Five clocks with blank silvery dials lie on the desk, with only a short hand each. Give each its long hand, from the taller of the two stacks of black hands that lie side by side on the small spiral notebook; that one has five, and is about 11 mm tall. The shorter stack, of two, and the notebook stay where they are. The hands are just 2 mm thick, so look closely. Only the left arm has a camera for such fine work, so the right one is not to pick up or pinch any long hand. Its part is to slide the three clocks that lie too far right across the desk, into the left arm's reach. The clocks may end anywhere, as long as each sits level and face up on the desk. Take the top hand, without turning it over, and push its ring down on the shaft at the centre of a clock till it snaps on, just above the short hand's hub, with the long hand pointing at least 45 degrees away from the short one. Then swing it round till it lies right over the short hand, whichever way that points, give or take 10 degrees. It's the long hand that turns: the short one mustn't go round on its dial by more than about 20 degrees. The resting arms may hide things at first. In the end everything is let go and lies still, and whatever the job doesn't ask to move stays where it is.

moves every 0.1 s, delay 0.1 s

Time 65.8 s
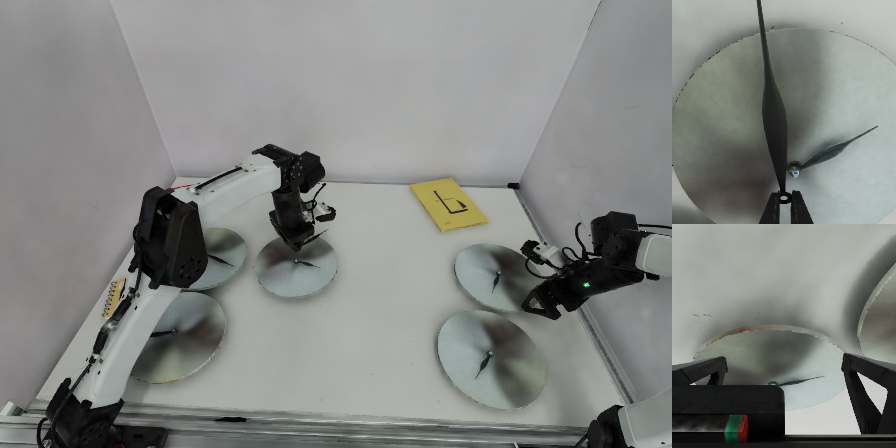C543 R610659359476591533417498445096 L473658392504600505554502416009

R511504498 L503506492496503503493
R505503500 L504507494497502502493
R504502502 L504508495497502502493
R504502502 L503508496498501502493
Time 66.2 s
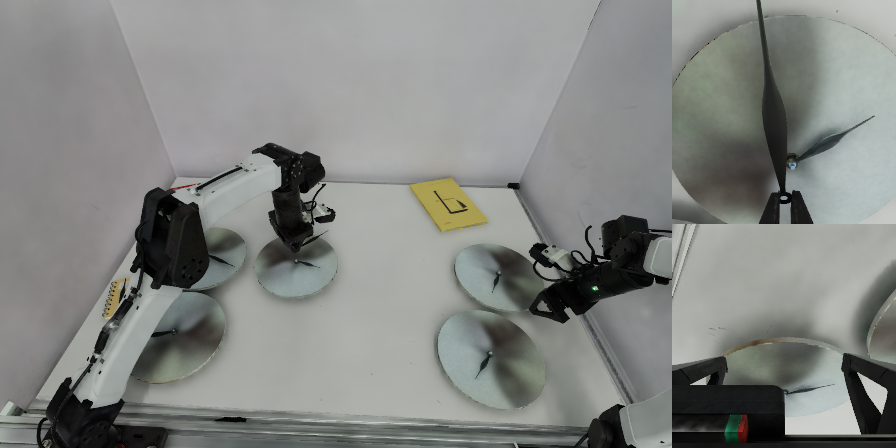C543 R612659358477591533416499445096 L473658391503600503553501415009

R504502502 L502505497
R503502502 L502501497
R503502502 L502498498
R502502501
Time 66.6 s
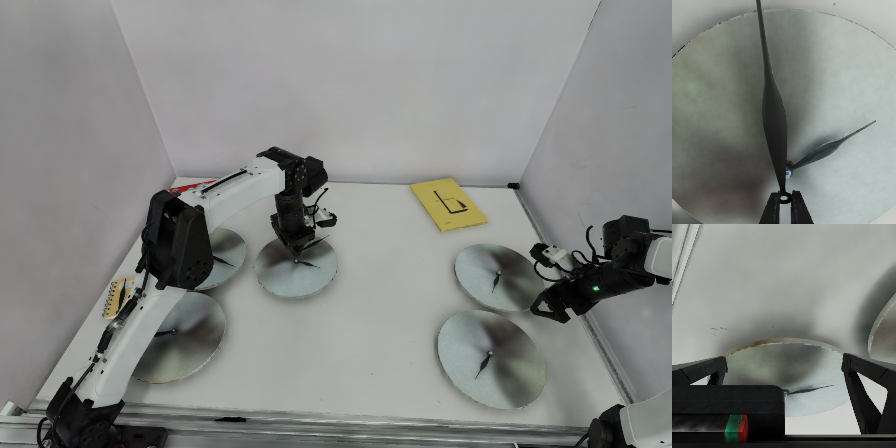C543 R613659358477591534417499445096 L474660390501600502552501414009

R501502501
R500502500 L499498501
R500502500
R499502500
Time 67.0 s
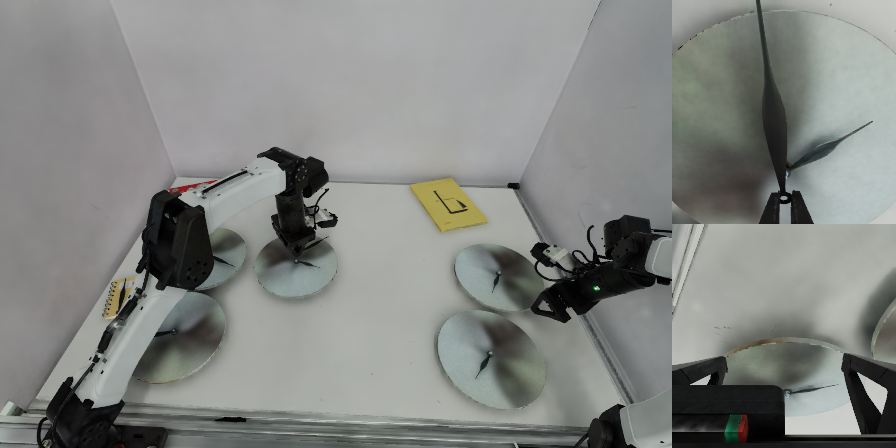C543 R613659359478591534416500445096 L474660390501600502552501414009

R499502500
hold
hold
hold
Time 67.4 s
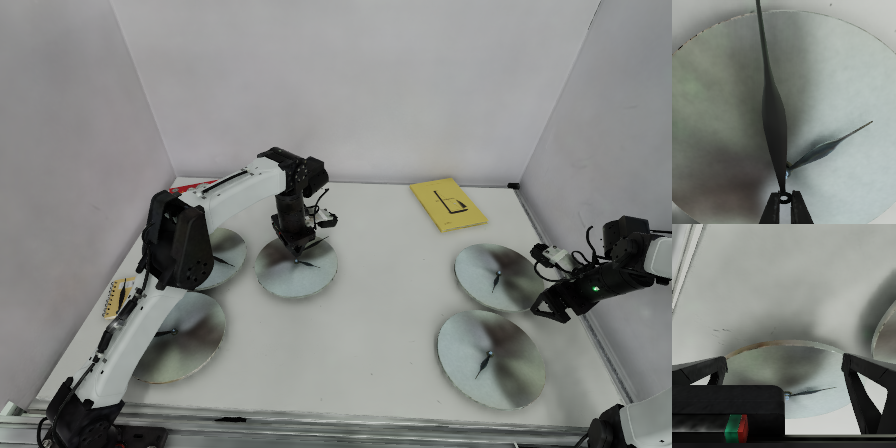C543 R613660359477591533416499445096 L474660390501600502552501414009

hold
L498499499500502501493
L495500498499504503493
L495501498499504503493
L496502499499503502493
L498503499499503502493
L498505500
L499507499
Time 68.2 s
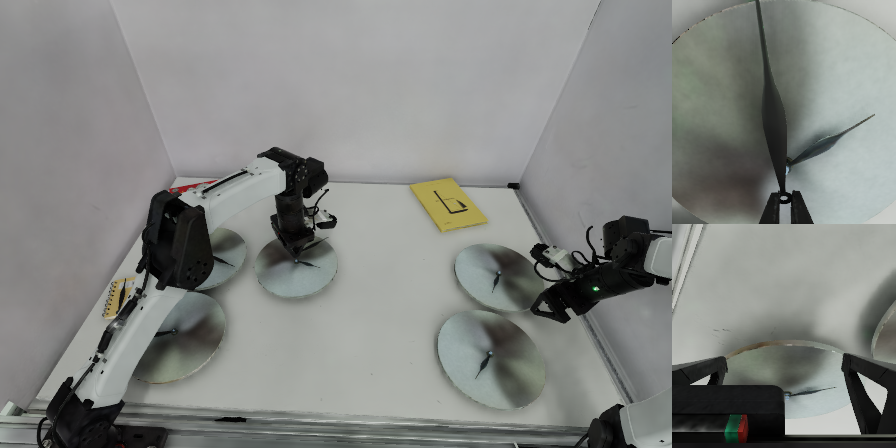C543 R613660359477591533416499445096 L473660389500600501550501414009

L499509500499502502493
L499511499498502502493
L498512500498501502493
L498513500498501502493
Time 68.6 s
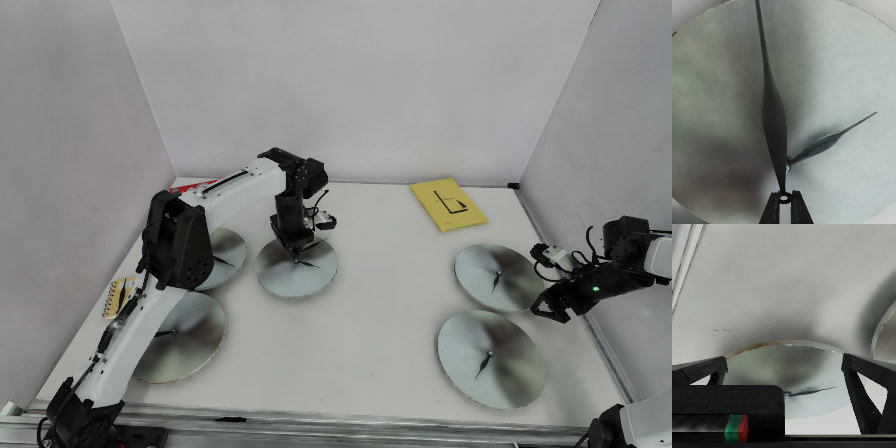C543 R613660359477591533416499445096 L473661389499600501550501413009

L499515500497501502493
L499517499497502502493
L499518499497502503493
L499518499497502502493
L499518499497502502493
L499521498497501501493
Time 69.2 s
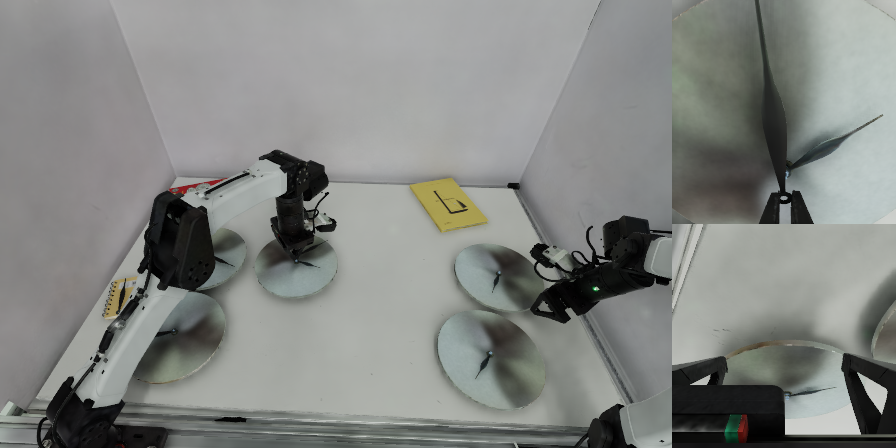C543 R613660359477591533416499445096 L472662389498600499550500413009

L500526497497501500493
L498534494495501502493
L498536494494501502493
L497540492492502504493
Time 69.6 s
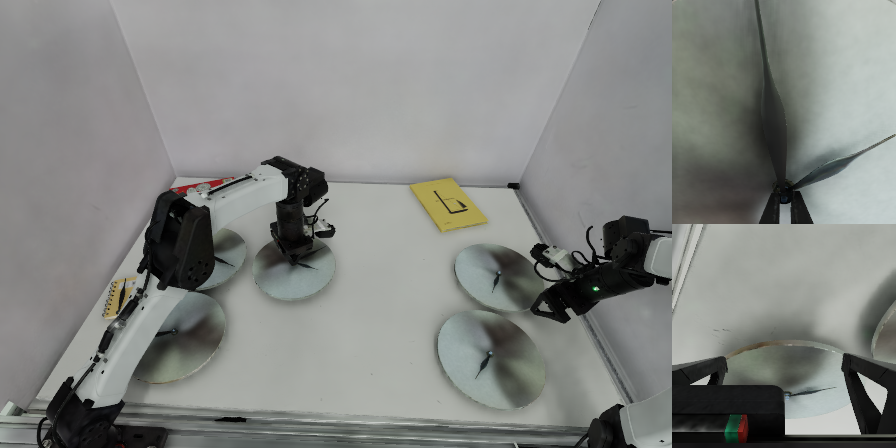C543 R613660359477591533416499445096 L471666388497600498550500413009

L495548489490501505493
L495548489490501505493
L495547490491501505493
L500522497496502501493
L505498504502502497493
L505499504502502497493
L505500504502502497493
L505500504502501497493
L505500504502501497493
L505500504502501497493
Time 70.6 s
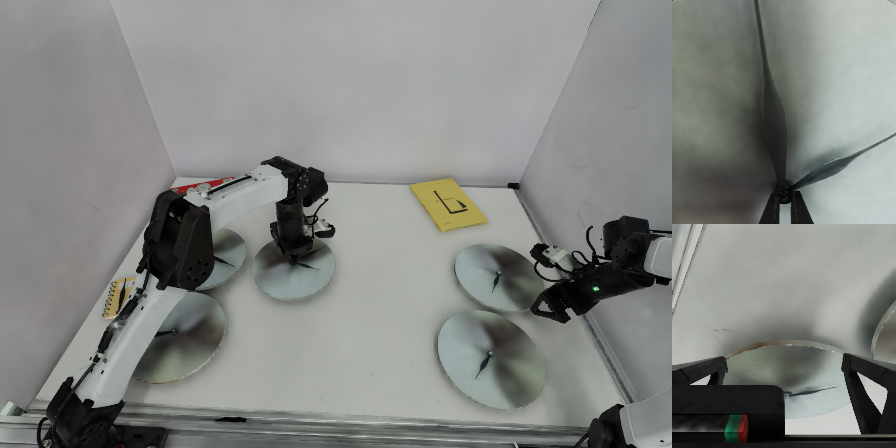C543 R613660359477591533416499445096 L471666388497600498550500413009

L505500504502501497493
L505500504501501497493
L505500504501501497493
L504500503
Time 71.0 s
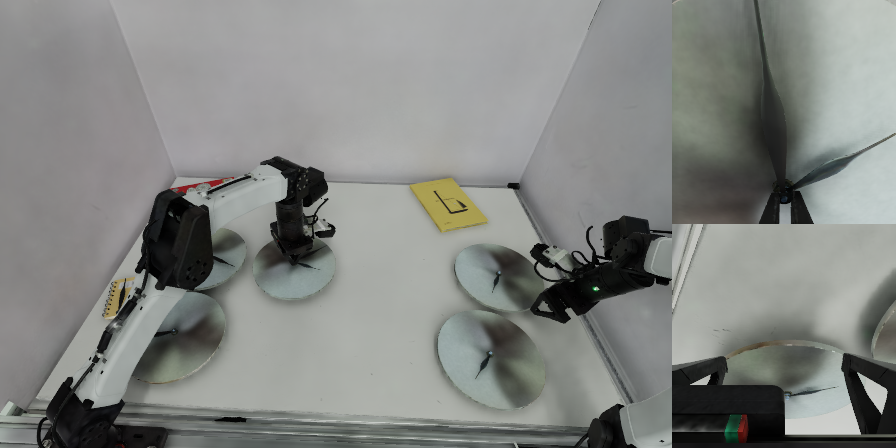C543 R613660359477591533416499445096 L472666388498600499549500413009

L503500502
L502500501
hold
hold
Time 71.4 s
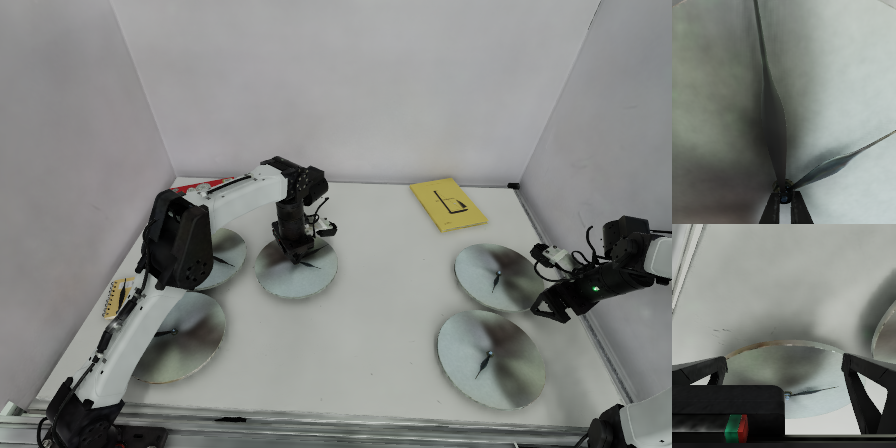C543 R613660359477591533416499445096 L473666389500600500549500413009

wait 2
L497508497498500501493
L495517494496500502493
L495516494496507502493
L495516494496515502493
L495516495496527502493
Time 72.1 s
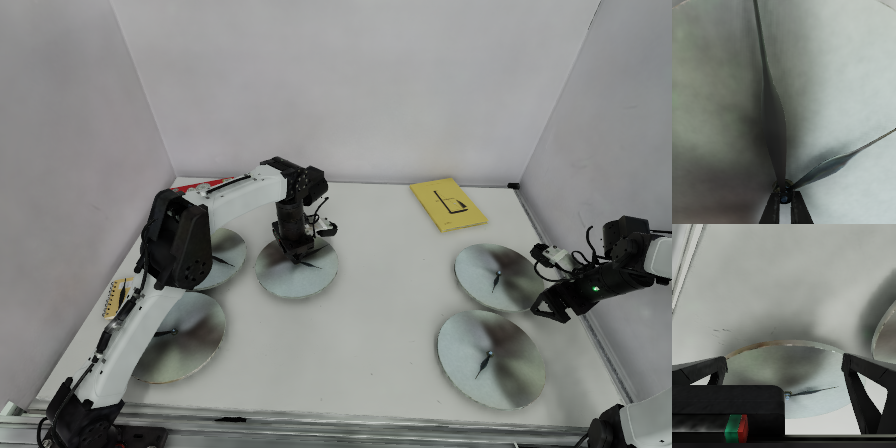C543 R613660359477591533416499445096 L473666389500600500545500411009

L495516495496537502493
L495516495495547502493
L495516494495553502493
L495516494495555502493
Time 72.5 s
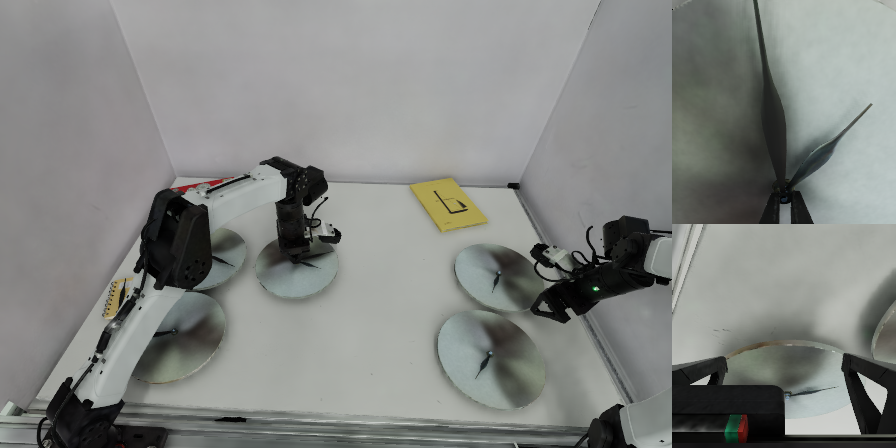C543 R613660359477591533416499445096 L473666389501600500509500400009

L494516495495554502493
L494516495495547502493
L493516495495540503493
L493516495495526503493
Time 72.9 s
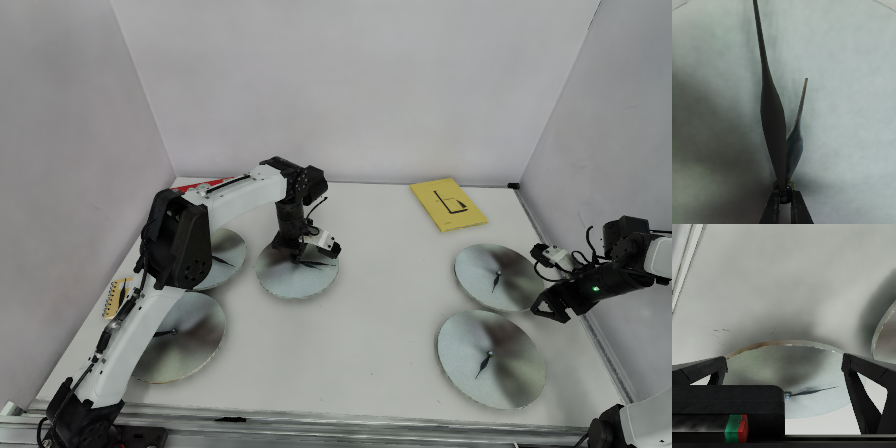C543 R613660359477591533416499445096 L473666390501600499463500407009

L493516494495516503493
L495507497497508502493
L496499499499504501493
L496499499
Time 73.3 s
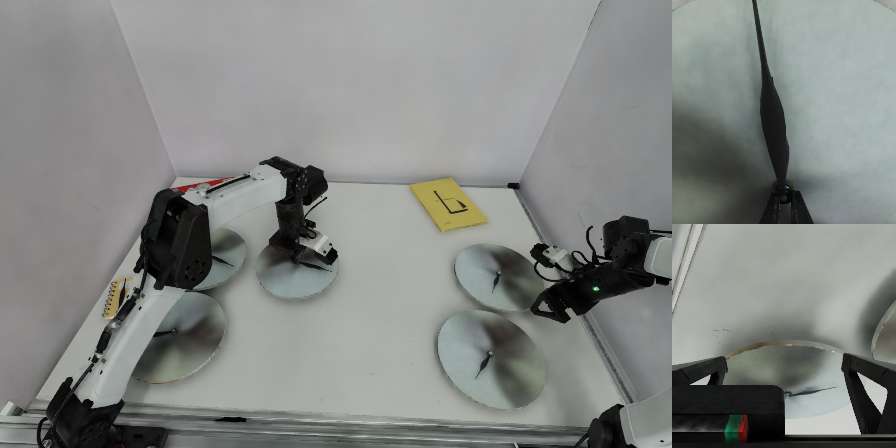C543 R613660359477591533416499445096 L473666390502600499451500413009

L496500499
L496500499
L496500499
L496500499
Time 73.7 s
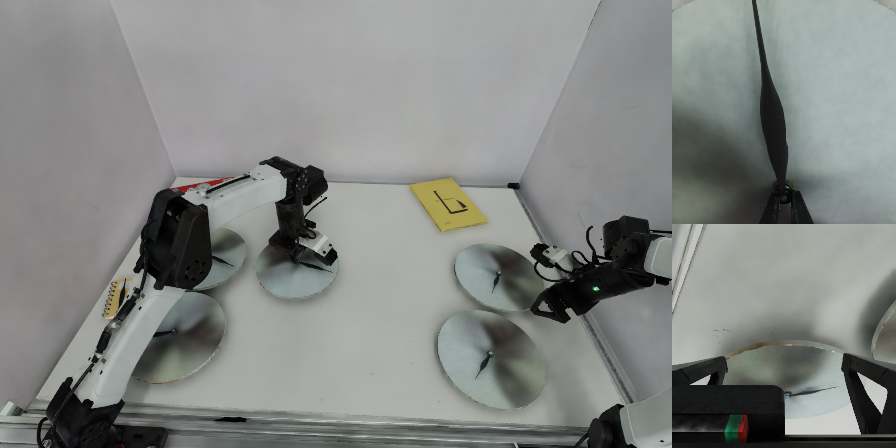C543 R613660359477591533416499445096 L473666390502600499451500413009

L496500499
L496500499
L497500499
L497500500
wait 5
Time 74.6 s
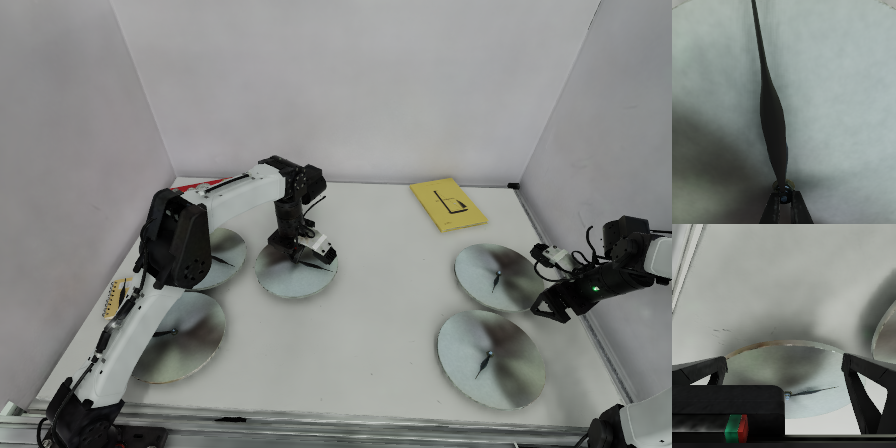C543 R613660359477591533416499445096 L473665390502600499451500413009

hold
hold
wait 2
R500505500 L501500500500500500531
R500510500 L501500500500500500531
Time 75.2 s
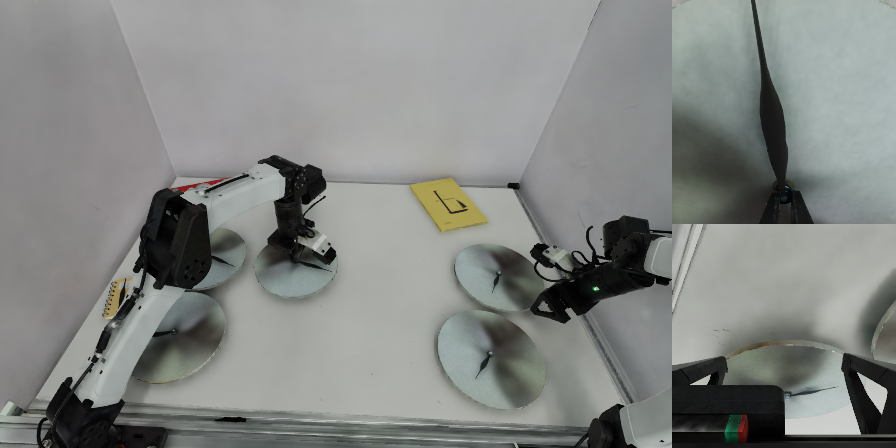C543 R613660359477591533416499445096 L473665390502600499451500413012

R499519500 L500496500499500500526
R497527498 L500494499
R495532497 L499488498
R494530498 L498485496
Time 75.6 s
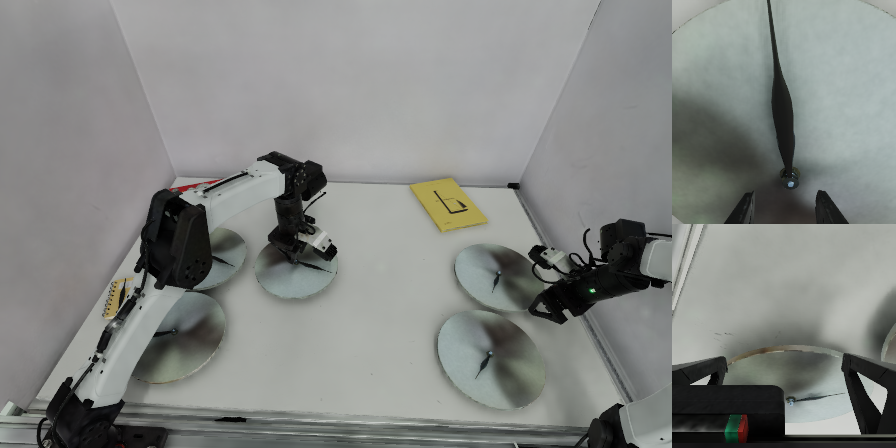C543 R613665359478591534416500445096 L474662391503600501451502413038

R495522501 L496475495498499501500
R495516501 L495467494499499501500
R495512499 L494473493
R494510498 L484483489496493503481
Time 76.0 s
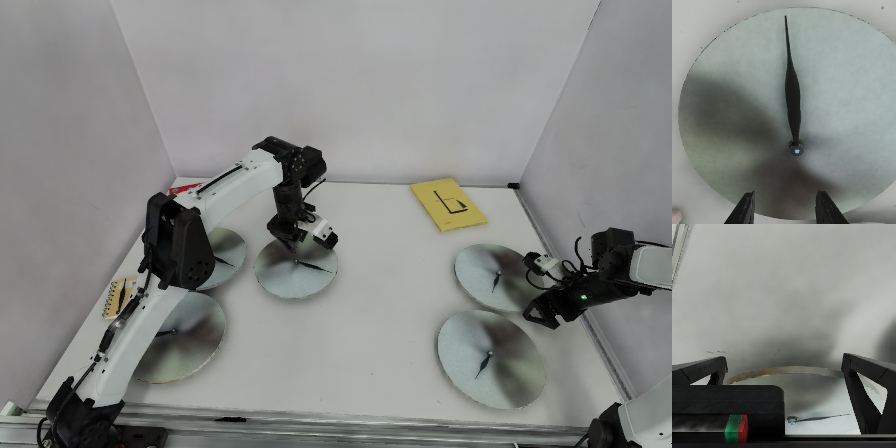C543 R613669361478591535416501446096 L474651392505600504451506413038

R492509498 L475495485494487504481
R491508499 L467501484494480504487
R491507500 L464494486498475501500
R491506502 L468484494505473498500
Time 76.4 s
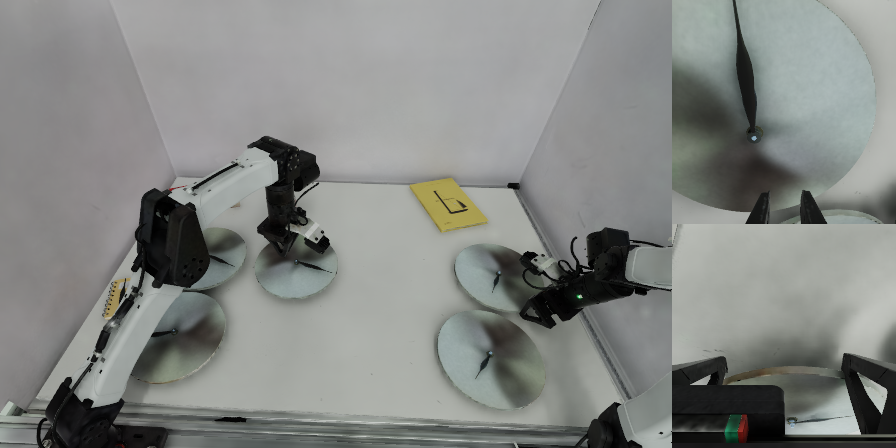C543 R612670362478591534416500445096 L464655385496600491462490408020

R492504505 L472483498509473496500
R494503507499499500500 L474488499509473497500
R496500509500497500500 L473495497507472498500
R498499510501495500500 L472499497506472498500
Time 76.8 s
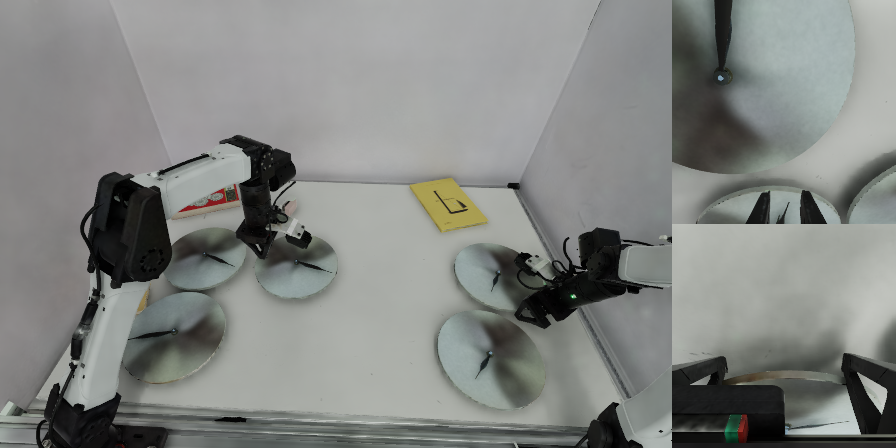C543 R610671363477592533416499445096 L454652381498600494484493401020

R497499510500492500500 L470499497506472499500
R496499510500488500500 L469497496506472499500
R495499511499484500500 L470496496507472499500
R493499513499480501500 L470497495506472499500
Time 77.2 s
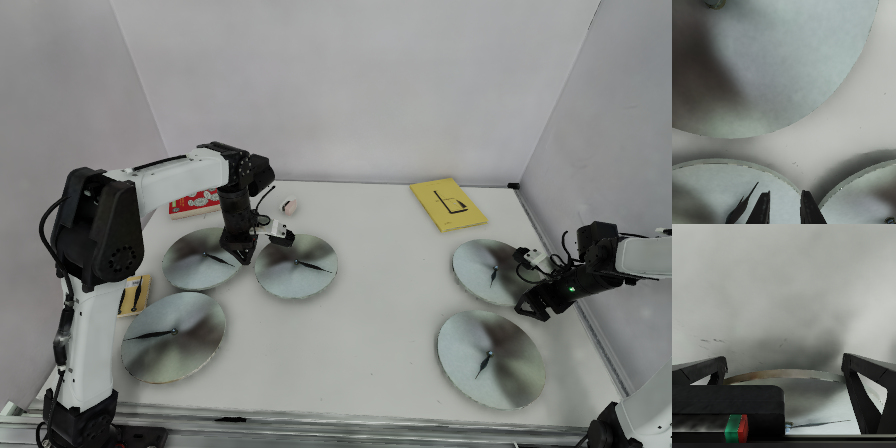C543 R611671368477592532420501440096 L445653378499600494509494401020

R491499514499477502500 L469498494506472500500
R487500517499474502500 L468498495506472500500
R484500517499472503500 L468499494505472500500
R479500517498470503500 L467499493505473500500
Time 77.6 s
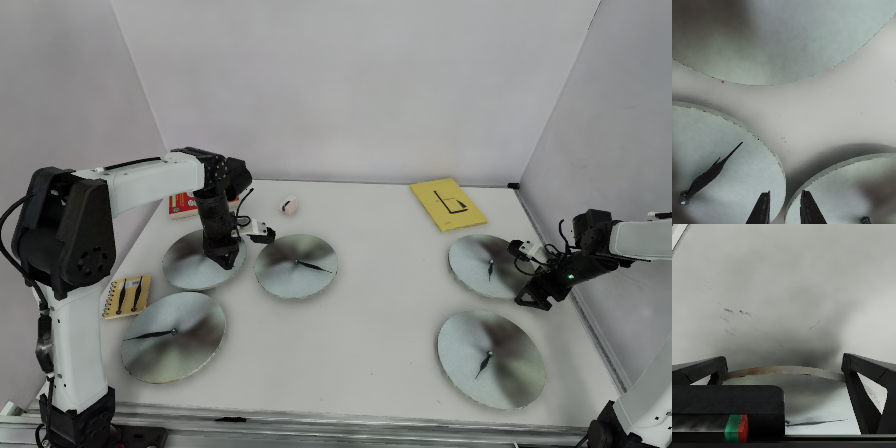C543 R611670376472592528433502426096 L435654375499600494533495406020

R476500516498469503500 L467500493505473500500
R473501514497468503500 L467501492505473501500
R471501512497468503500 L468501492505473501500
R468501509496468504500 L468501492505473501500
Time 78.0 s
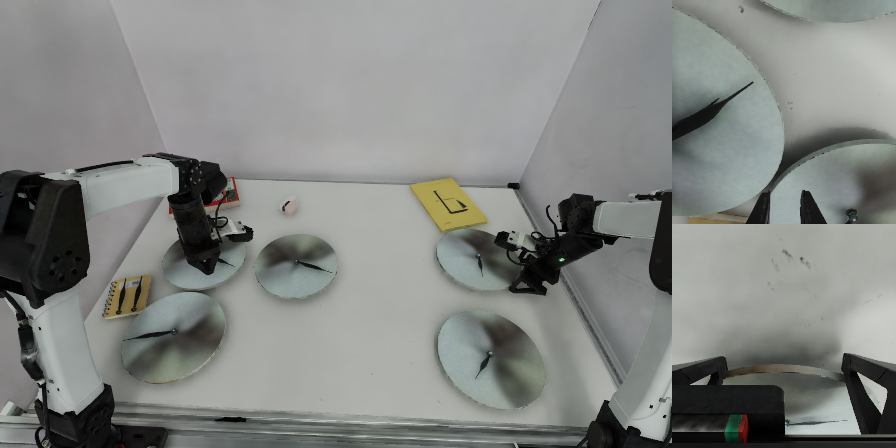C543 R608670385467592521455504411096 L425654371500600495555496416020

R466501507496468504500 L467501491504473501500
R463501505495469504500 L466502491504473501500
R462501503495469504500 L466502491504473501500
R459501500494469504500 L467503490504473501500
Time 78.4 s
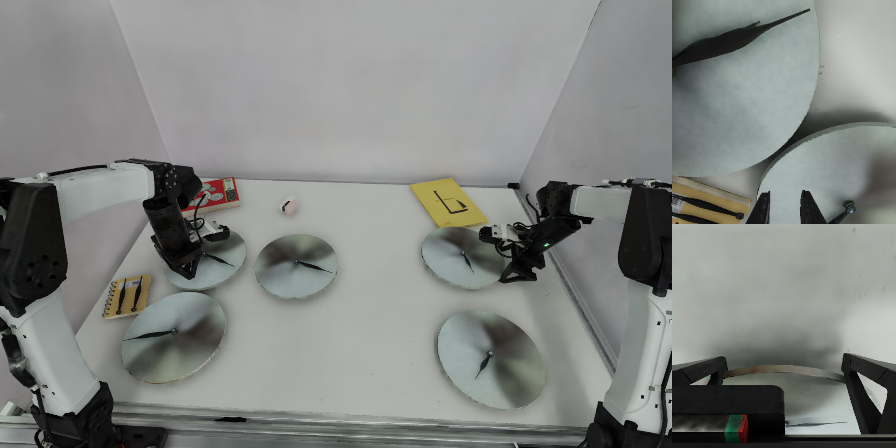C543 R600670393463592512481505402096 L414655368500600495573497432020

R457501497494469503500 L467503490504473502500
R454501493493470503500 L467503490503473502500
R453501490493470503500 L467503490503473502500
R451500486493470503500 L467504490503473502500
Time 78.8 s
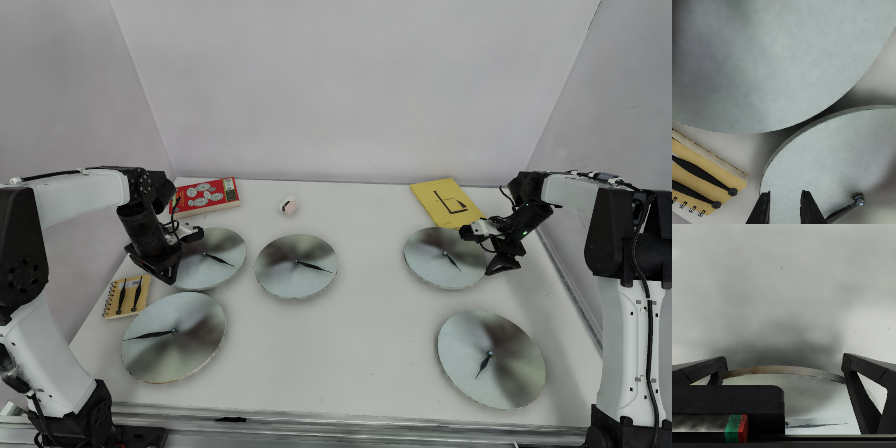C543 R588670398462592501508505400096 L405656365501600495588497452020

R450501483493470502500 L467505489503474502500
R450501477492471502500 L468505489503474502500
R450501474492473501500 L468505490503475502500
R463501473492479501500 L476504492503481502500
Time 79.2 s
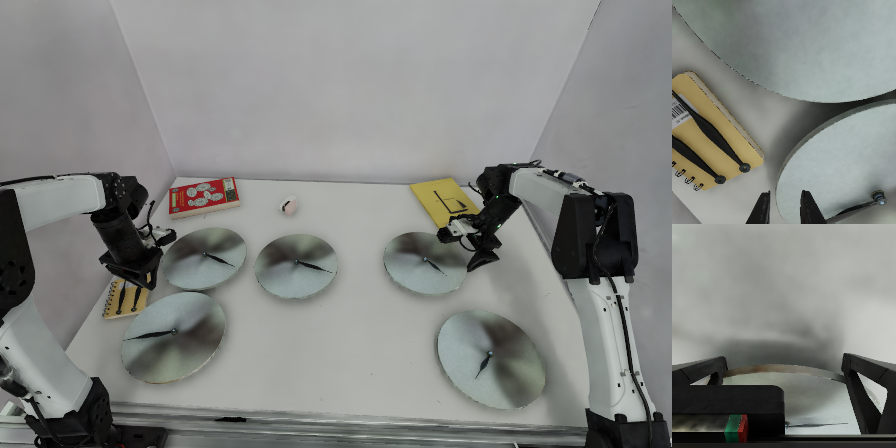C543 R573670399462592491535505406096 L395657361501600495597498475020

R466499470492482500500 L477504492503482502500
R466498468493483500500 L477504492503481502500
R471497472494486500500 L479504493502483502500
R466497468494486500500 L479505492502482502500
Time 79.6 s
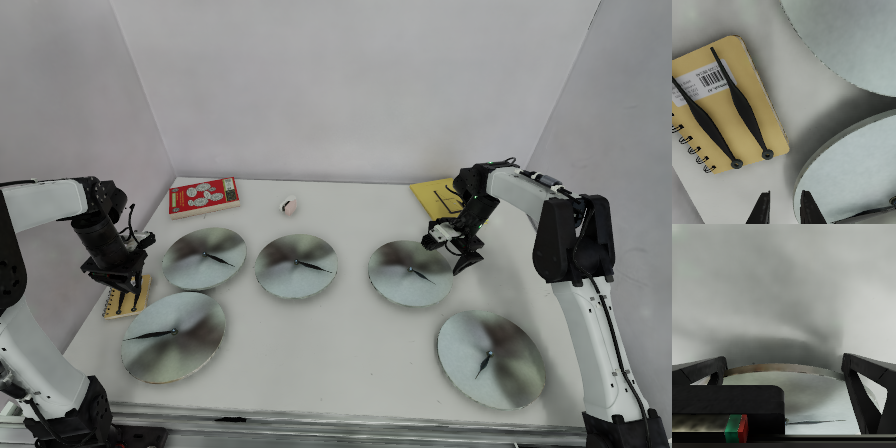C543 R562670394464592484549504413096 L387658359502600495600498491020

R465496465494488499500 L480507492502483502500
R471496467495490499500 L483508492502485502500
R469496462495491499500 L484509493502487502500
R468491462497492500500 L487509496502489502500
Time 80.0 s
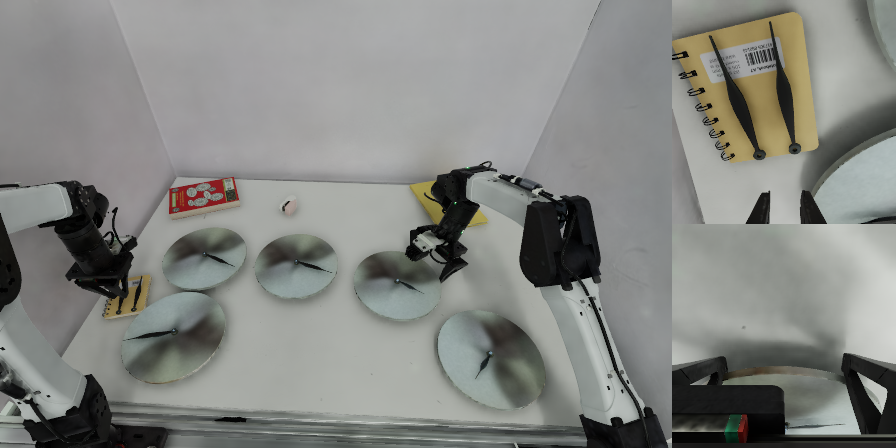C543 R552672386467591476558499418096 L382659357502600495600498504020

R472486470499494500500 L490508497502491502500
R468486467499494500500 L492509496502492502500
R467487467499496501500 L493511496501492502500
R473487469499497501500 L494511495501493502500
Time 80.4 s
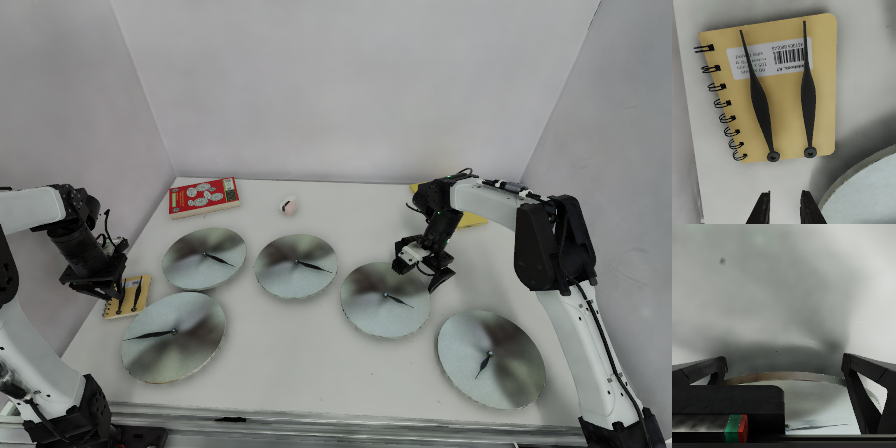C543 R543672378470592474563499422096 L380661356502600496600499510020

R471485467 L494512497501494502500
R469484466500501502500 L495514496501494502500
R473485468 L496513496501495501500
R471485465500506502500 L496515496500495501500
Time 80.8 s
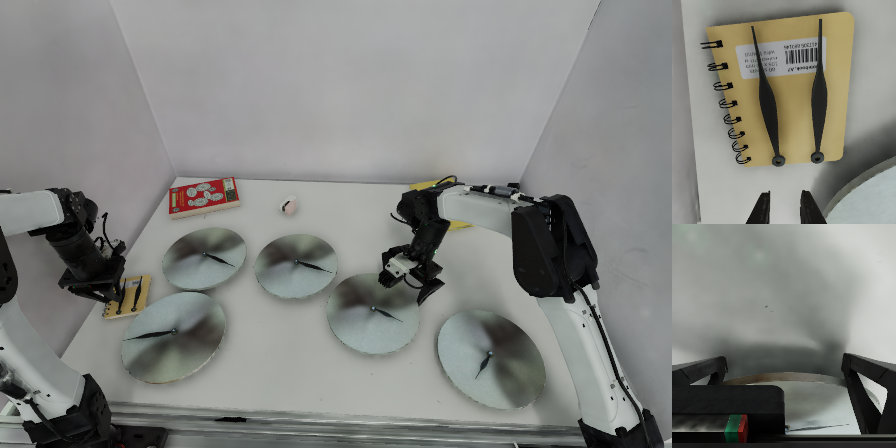C543 R535671369471592473565498424096 L379662356501600497599499513020

R470485464500510502500 L496515497500496501500
R476487467499510502500 L497515497500496501500
R473486466499514503500 L499517497500496501500
R471488466500518503500 L499518497500497501500
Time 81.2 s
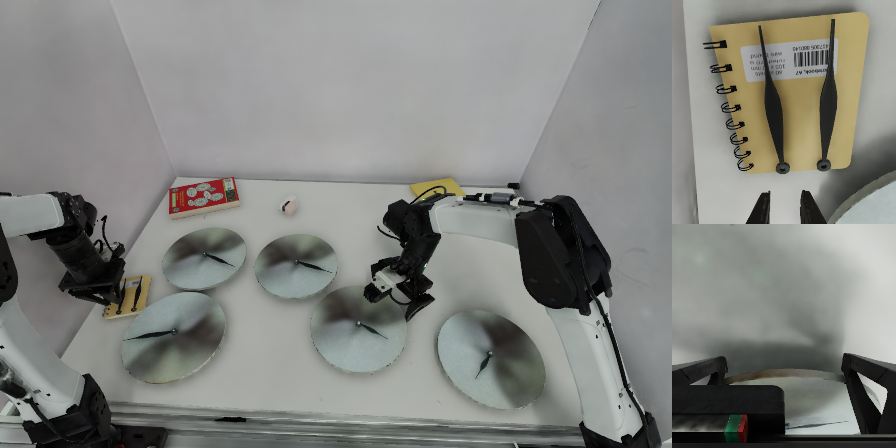C543 R528670360470592476559498419096 L378664356501600498599499514020

R479489471499516503500 L499516497500497501500
R473489471500518503500 L499514497499497501500
R470491472500521504500 L499510497500497501500
R477493475500518503500 L499509497500497501500
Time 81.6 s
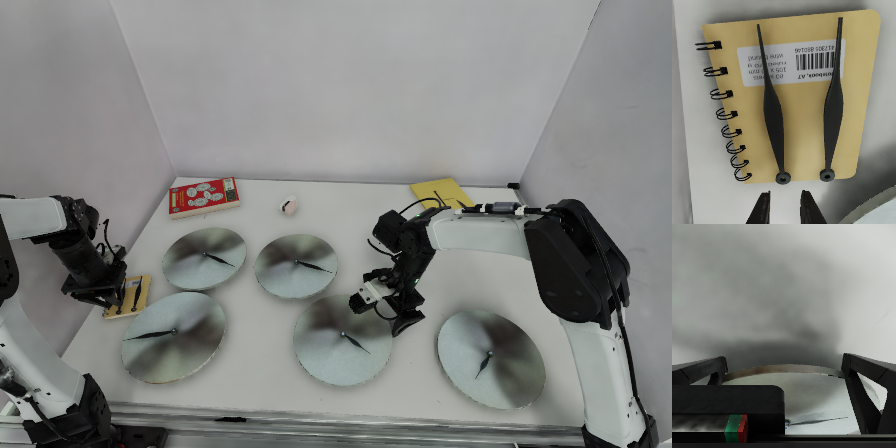C543 R521670351466592481545498411096 L378666356501600498599499514020

R472495475500519502500 L499508496500497501500
R468498478501520502500 L499508496499497501500
R475499483501517502500 L499507496
R470497482501516502500 L499504499
